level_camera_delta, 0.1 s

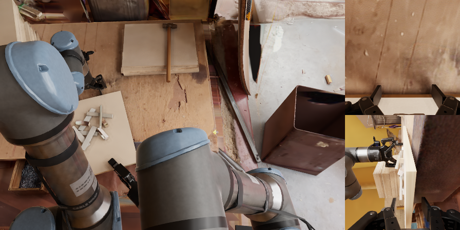R -195 889 280, -71 4 70, 0 100 -5, 49. L -322 903 566, -1 100 0, 96 0 29, 87. Camera 909, 1 88 47, 100 -1 0

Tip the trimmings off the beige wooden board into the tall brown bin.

R499499500500500500499 L501500499
